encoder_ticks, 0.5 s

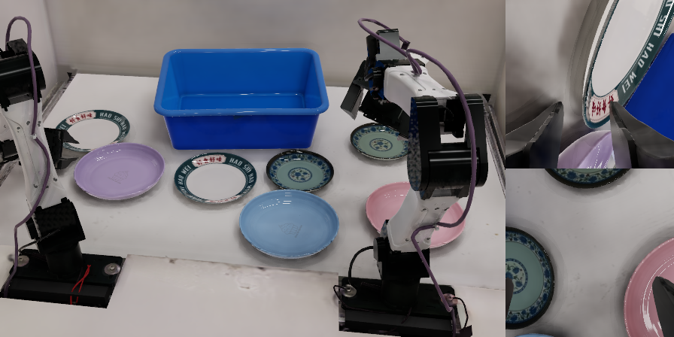R joints 11 67 53 -30 15 31, 320 -264 175, 73 -12 -67, -35 -91 -21, 94. L joints 38 102 34 23 36 -60, 350 420 24, 81 -10 -58, 57 -6 82, 34. Camera -804 -146 891, 79 10 -60, 12 -99 0
2178,2810,2652,1712,2216,2397,94,2477,3214,2437,2308,2452,1363,34

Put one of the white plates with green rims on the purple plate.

2178,2810,2652,1712,2216,2397,94,2427,3267,2469,2351,2416,1319,24
